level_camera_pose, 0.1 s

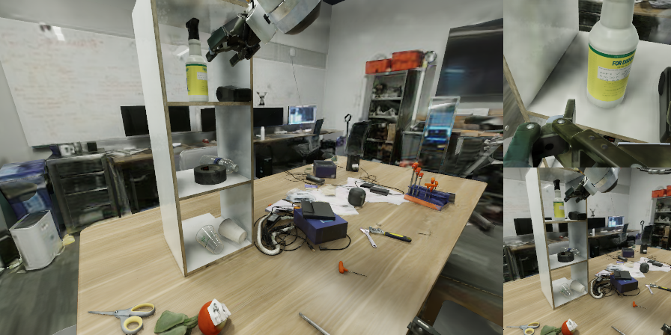R -93 -124 676, -69 45 57, 64 0 77, 87. Camera 600, 0 28 96, 100 1 0
R477469419431545557564500577087

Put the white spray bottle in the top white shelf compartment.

R477468419431542558564500577088
